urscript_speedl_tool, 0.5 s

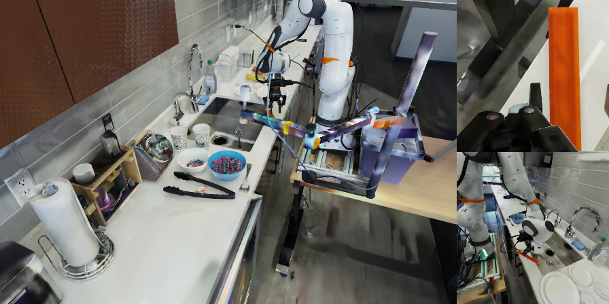R 272 817 1463, 9 89 -44, -98 -1 -22, 50. Camera 868, 0 60 80, 100 0 0

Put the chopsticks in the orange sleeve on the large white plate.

speedl(in_tool([-0.016, 0.004, 0.022, 0.01, 0.00, 0.00]), a=5)
rq_move(112)
